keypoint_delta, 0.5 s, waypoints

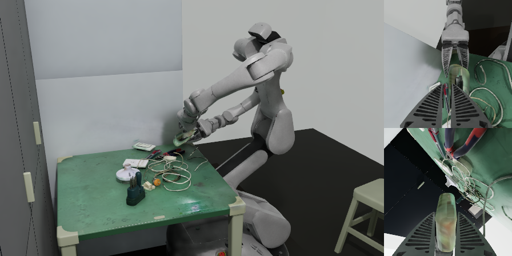R -33 742 1906, -65 2 -76, 54 71 -45, 49. L -46 678 1846, -19 63 75, 55 70 -45, 17. Camera 877, 0 34 94, 100 0 0

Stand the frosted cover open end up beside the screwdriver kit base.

R500500500505507496494493505 L497509511497497501502503497
